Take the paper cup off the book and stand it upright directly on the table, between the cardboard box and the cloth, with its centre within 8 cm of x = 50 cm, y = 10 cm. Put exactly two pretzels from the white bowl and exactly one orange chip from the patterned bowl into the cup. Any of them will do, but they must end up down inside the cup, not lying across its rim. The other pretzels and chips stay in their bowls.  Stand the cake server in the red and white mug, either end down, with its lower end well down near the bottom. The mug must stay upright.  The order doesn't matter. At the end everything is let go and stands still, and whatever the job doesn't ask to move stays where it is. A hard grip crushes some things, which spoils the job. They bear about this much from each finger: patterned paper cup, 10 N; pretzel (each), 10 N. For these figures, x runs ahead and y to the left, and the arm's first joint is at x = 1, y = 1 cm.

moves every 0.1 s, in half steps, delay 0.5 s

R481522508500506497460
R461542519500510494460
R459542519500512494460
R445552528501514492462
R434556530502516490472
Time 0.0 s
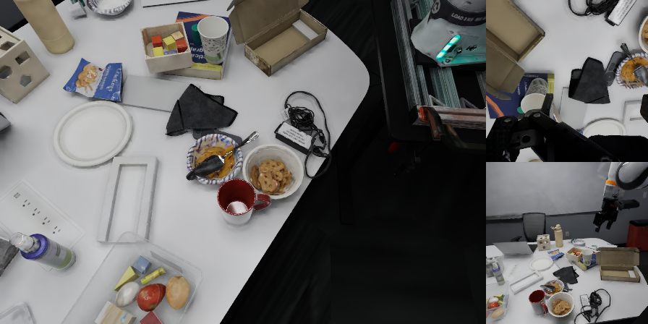C563 R529595409480598494492492401087e656497421

R423562536502518490482
R432550528502516493491
R430554528504516492500
R428556529504518492500
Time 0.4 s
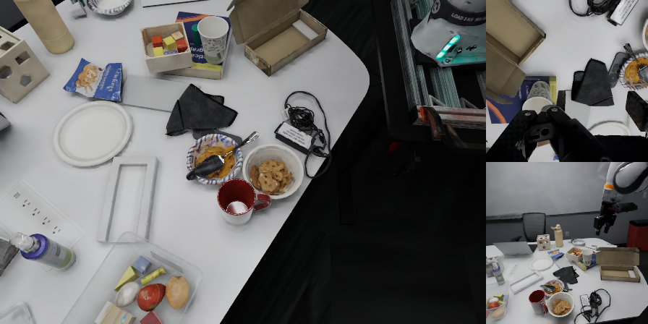C563 R527600410482598494489492401059e651496421

R422560532502518490500
R435550526502516493500
R431554527502516493500
R430556528502516493500
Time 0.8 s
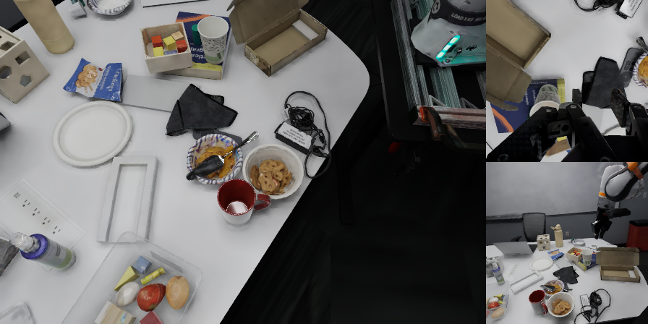C563 R520608414486599496481493402036e638494421

R422562532502518490500
R434550527502516493500
R430554528502516493500
R429558531502518493500
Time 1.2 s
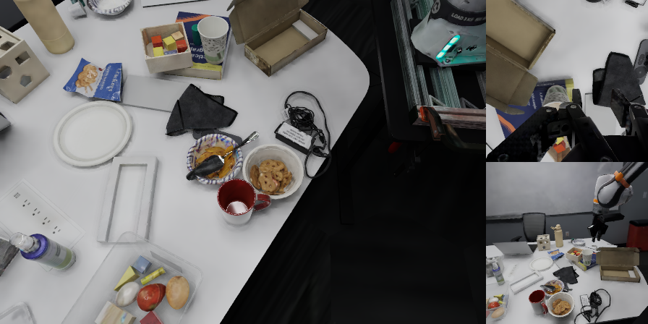C563 R512617418490599497473495404036e622495422

R422564535504518492500
R435552531502516493500
R431554533502514493500
R432550534500512494500
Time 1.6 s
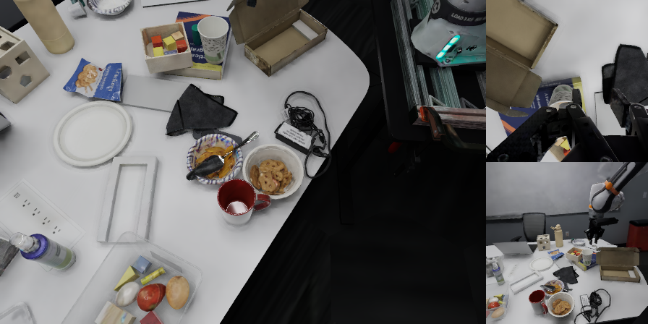C563 R505624421494600498467496406036e611498424

R432546534502510496500
R438542532503508495500
R451532526503506495500
R458524522502506496500
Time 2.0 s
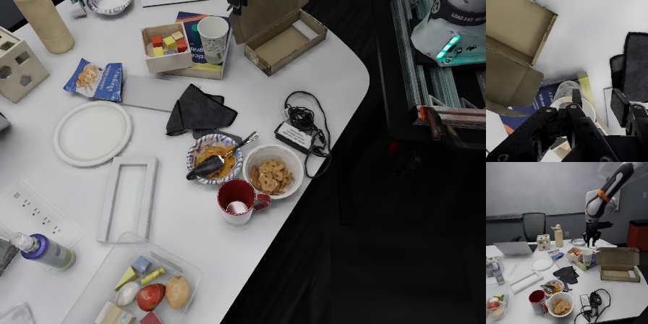C563 R497633424497600499460498408036e599503426

R466518521
R470512520
R474510519
R477508519
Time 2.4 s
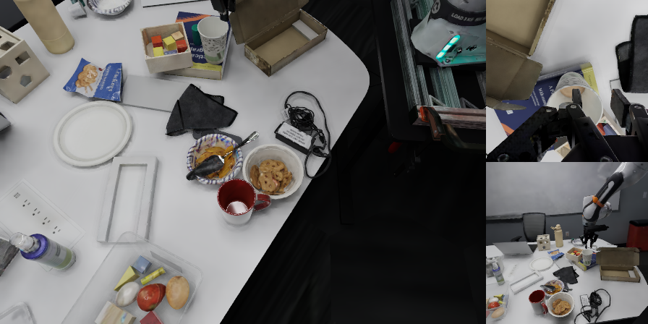C563 R489639428499600499457498410036e589508427

R479508518
R479508518
R481508518
R484506516
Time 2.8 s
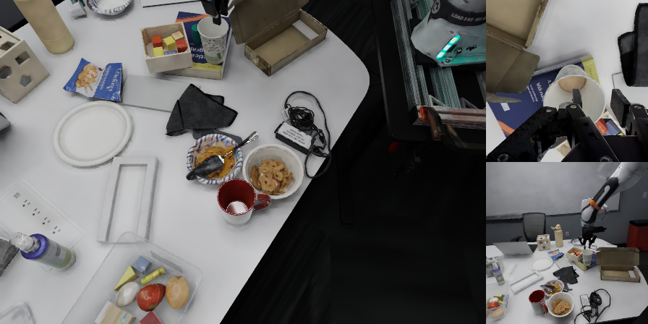C563 R485643429499600499455498411036e584512428

R490502513
R493498514
R495496512
R498496513
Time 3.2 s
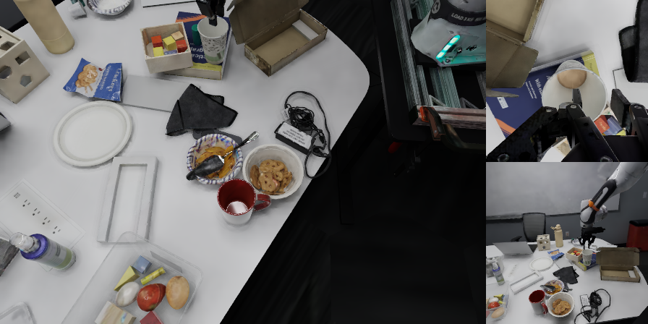C563 R482645430499600499455498411036e582514429

R498496513
R498496510
R498498507
hold
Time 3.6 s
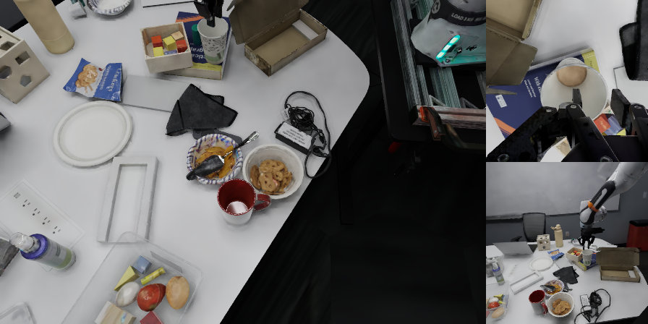C563 R481646431499600499455498411036e581515429

hold
hold
hold
hold
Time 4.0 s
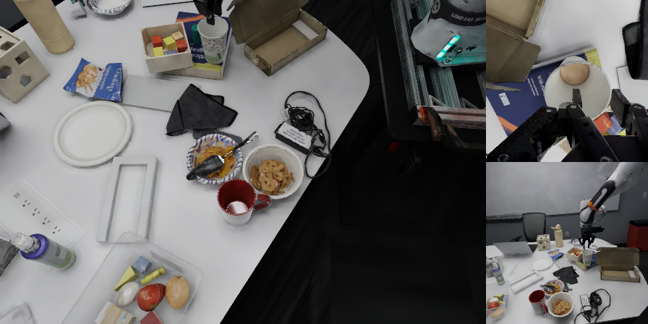C563 R481645432500600500455500411036e580515429

hold
R496518508
R493536519
R489552525
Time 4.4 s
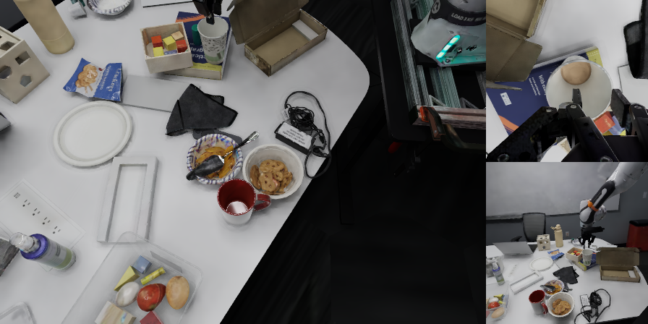C563 R481645432501600500454500411036e580515430

R487558524
R484552521
R485544513
R486536509500496506500
R487528506500496506500
R487524506501496504500
R490522506501496504500
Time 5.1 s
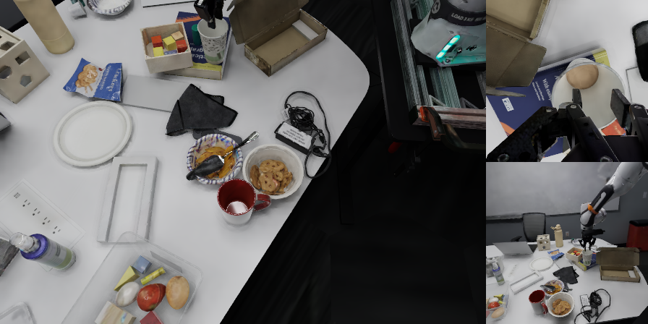C563 R481652435503600500453501412036e577518431

R490522506500496506500
R488522505500496506500
R491518505500496506500
R490512506500496506500
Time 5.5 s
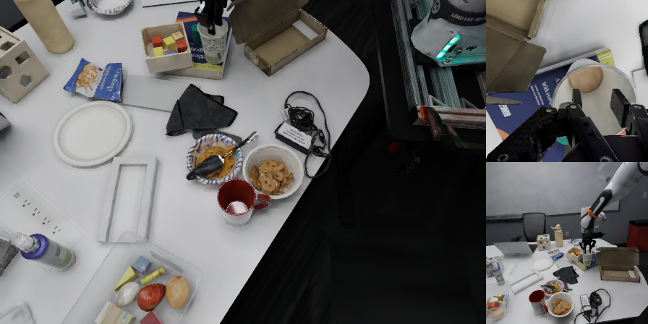C563 R481657436503600500453501412036e574521431

R490506506501496504500
R490504506501496504518
R491502505501496504518
R493502504501496504515
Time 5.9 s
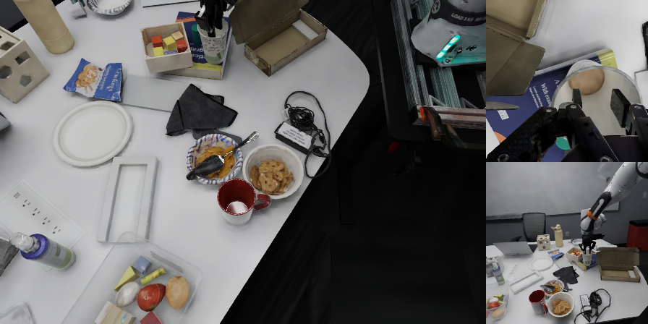C563 R481660436503600499453501412036e573523431

R494502502501496504506
R497502503
hold
hold
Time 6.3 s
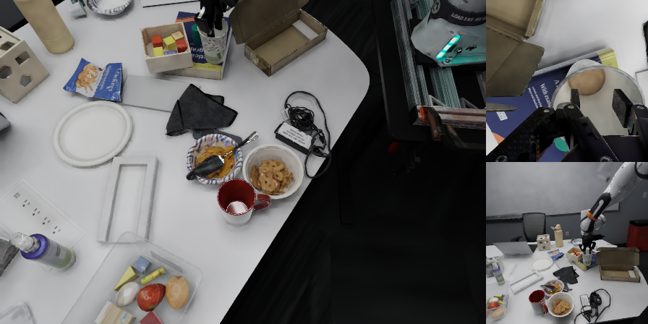C563 R480661436502600500453501412044e572523432

R503500497
R503500497
R503500497
R505500496
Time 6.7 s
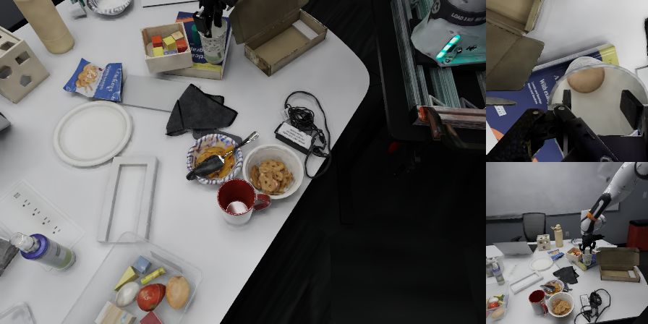C563 R479661437501600500454500411054e572524432

R506500498
R506500498
R506500498
R506500498
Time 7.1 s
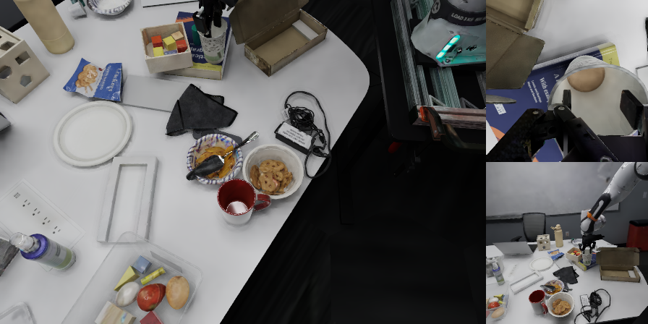C563 R479661437500600500455500411054e572524431

R504500499
R504500499
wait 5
R508476491498504501500
R516456484498506501500
R534458463497516503500
R550464447495528504500
R554476444495530504500
R562486440495532504500
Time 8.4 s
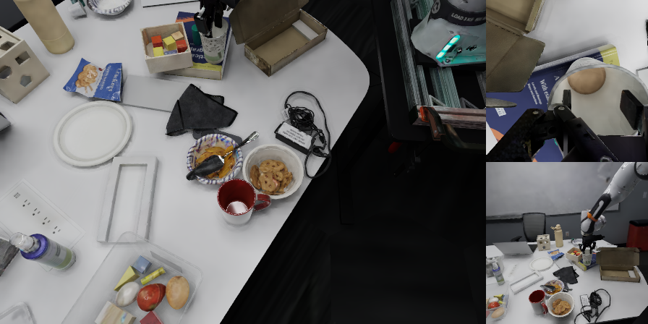C563 R480661437501600500455501411054e573523431

R563490439497536505500
R560490444497534505500
R562490443497536505500
R563490441497538505500
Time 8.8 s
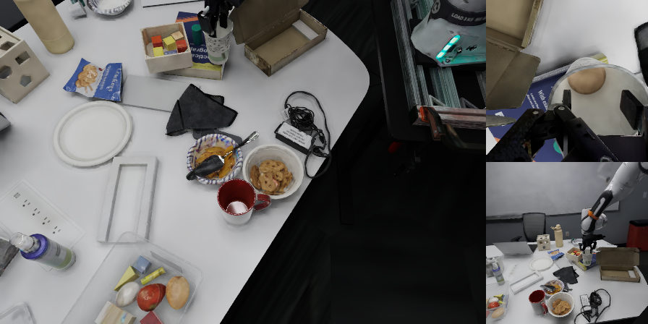C563 R484658432500600499449499414054e576519429

R558490445497536505500
R551508452497528505500
R539522462498522504500
R528532474498518504500
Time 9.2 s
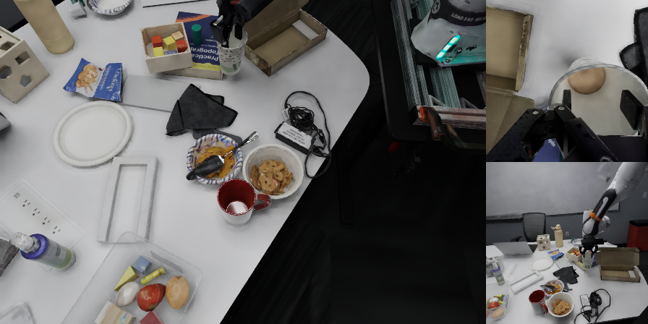C563 R494659422498600497436496423054e581514425

R517534480498514504500
R504526486500510503500
R494526490498506501500
R488526492
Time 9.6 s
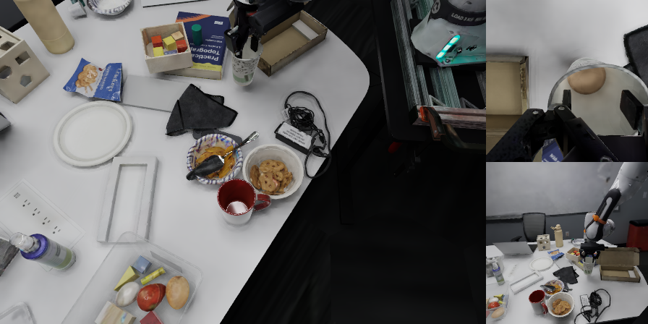C563 R503660413496600496425494434054e584511422

R484528493
R484528493
R482524491
R481524490
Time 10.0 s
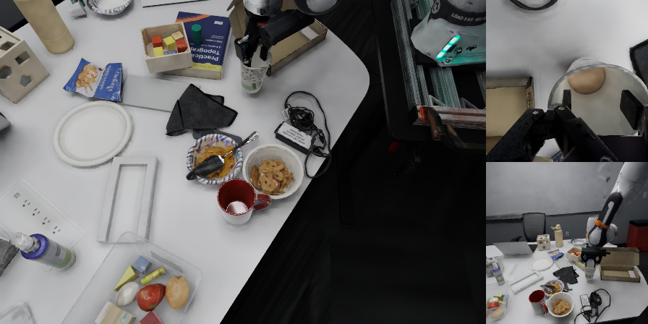C563 R509665410495600495422493438054e584512420

R479522491
R478524490
R478520490
R477516491
